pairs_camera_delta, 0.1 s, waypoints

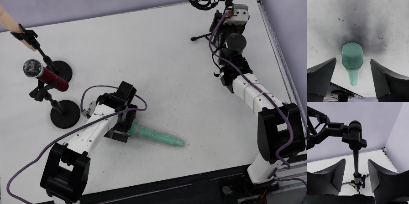R 240 -295 1036, 6 -96 29, 100 6 -2, 52. L -89 91 1128, -4 29 96, 27 -92 29, 75. Camera 1137, 0 -31 -95

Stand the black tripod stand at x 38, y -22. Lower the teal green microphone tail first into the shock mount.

R: position x=-3 y=-7 z=+8 rotation rx=-0.8 ry=+0.8 rz=-1.1 grip=-19 | L: position x=+2 y=+8 z=+10 rotation rx=+0.0 ry=+0.1 rz=-0.4 grip=-5
